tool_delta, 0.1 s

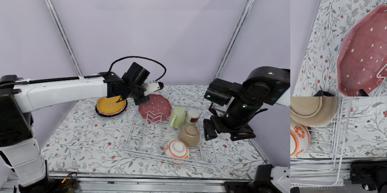R 273 389 219, 1 100 -1, 100 -1 -2, 94. L -3 364 448, 36 67 66, 30 58 -76, 40. Camera 579, -1 64 77, 100 1 0

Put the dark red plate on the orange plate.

R500500500 L494501529499499500501
